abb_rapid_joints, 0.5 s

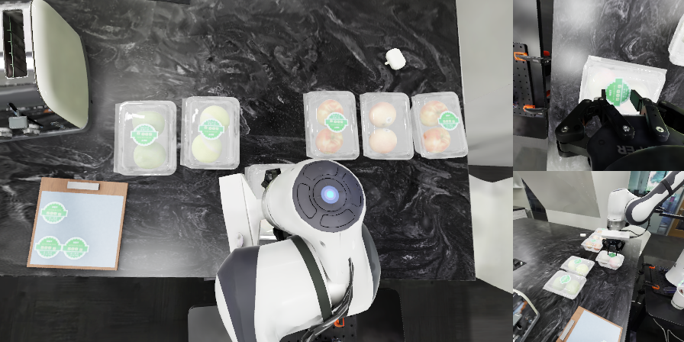R joints 9 -3 0 -142 0 136 92, 455 76 107, -4 0 -100, 99 11 -4, 48. Camera 461 173 700, 12 -11 -99, -6 -99 11
MoveAbsJ [9.4,-3.3,0.0,-141.5,-0.1,136.3,92.0], vmax, fine, tool0;
g_MoveTo 48.4;

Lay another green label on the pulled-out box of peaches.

MoveAbsJ [7.8,-2.6,-1.0,-141.9,-1.2,139.2,98.7], vmax, fine, tool0;
g_MoveTo 8.5;
